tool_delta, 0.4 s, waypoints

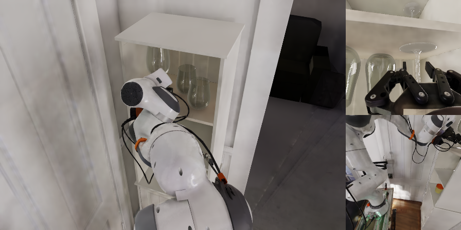R -52 582 930, 19 49 85, -98 0 22, 50. Camera 1124, 0 61 79, 100 0 0

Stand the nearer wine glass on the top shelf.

R534496441499500500499
